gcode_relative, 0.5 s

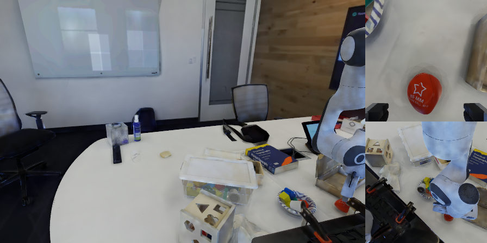R 330 -281 86, -2 0 -100, 47 -88 -1, 78. Camera -147 603 660, 89 -28 -35, -29 -96 2

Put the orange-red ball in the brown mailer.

G91 G1 X1.4 Y-1.4 Z-42.1
